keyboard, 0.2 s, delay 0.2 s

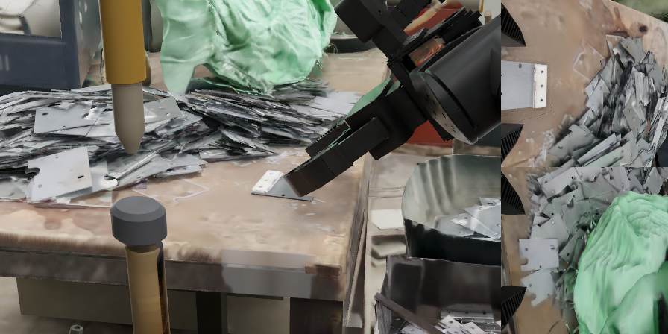R 165 279 1118, -61 76 21, 33 0 94, 76. L 44 369 877, -73 63 27, 34 0 94, 82. Camera 387, -1 38 93, 100 2 0

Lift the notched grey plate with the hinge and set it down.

L> s1 x12
